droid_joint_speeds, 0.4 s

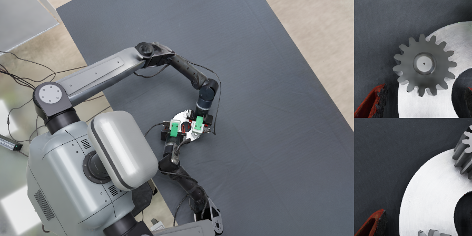R joints -9 153 -48 -86 -73 52, 292 19 23, 46 54 -70, 77 -64 1, 57. L joints -17 171 -106 -14 69 79, 367 -36 23, -45 -43 -78, -69 72 0, 56. Camera 246 -61 1231, 6 9 -99, 86 -52 0

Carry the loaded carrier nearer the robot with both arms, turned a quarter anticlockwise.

[-0.04, 0.00, -0.07, -0.04, 0.07, -0.01, 0.36, 0.04, 0.03, -0.08, 0.01, 0.00, 0.06, 0.38]
